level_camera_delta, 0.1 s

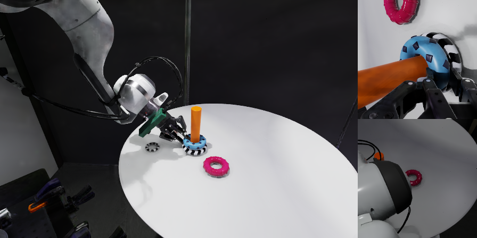R 19 455 653, 72 69 -11, -68 72 11, 28. Camera 500, -1 48 88, 100 1 0

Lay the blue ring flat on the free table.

R496478499500500501472
